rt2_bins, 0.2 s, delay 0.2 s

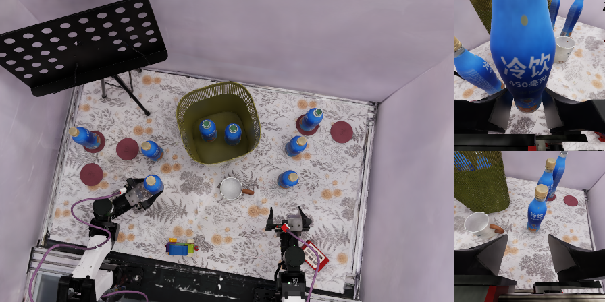R 326 -251 185, 95 17 -27, 19 -98 5, 86. L 337 194 141, 66 -74 -15, -75 -66 -1, 51. Camera 300 -60 1547, 14 2 -99, 16 -99 0

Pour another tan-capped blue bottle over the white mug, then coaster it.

0 128 129 119 128 135 130 0 155 168 132 124 119 174 223
